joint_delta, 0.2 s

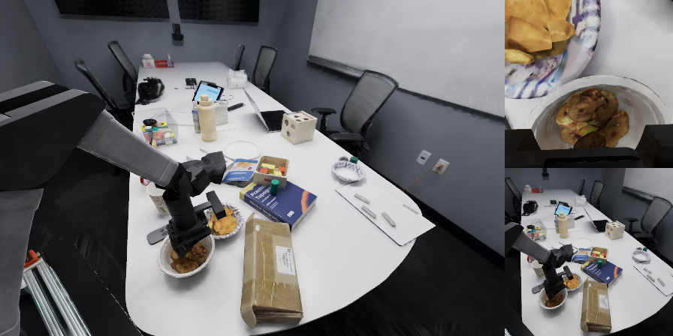R joints 9 122 66 -33 7 36, 313 54 53, 4 -11 -99, -45 -89 8, 38. Camera 163 -281 580, 67 45 -59, 58 -82 4

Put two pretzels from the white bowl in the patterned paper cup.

R517458551397500511498
